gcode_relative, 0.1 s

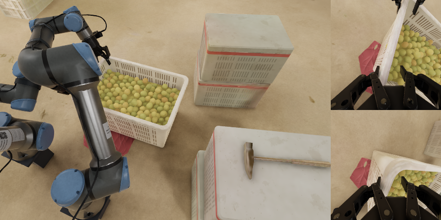R 570 197 279, -1 -47 -88, 51 -76 40, 57. L 352 143 285, 50 -10 -86, 52 -76 39, 57. Camera 42 -585 1073, 48 32 -82, 56 -83 0

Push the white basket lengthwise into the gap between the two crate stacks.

T1 G91 G1 X0.0 Y-0.6 Z0.2 A0.0 B0.0 C0.0 S56.4
T2 G91 G1 X-0.1 Y0.0 Z0.8 A0.0 B0.0 C0.0 S56.2
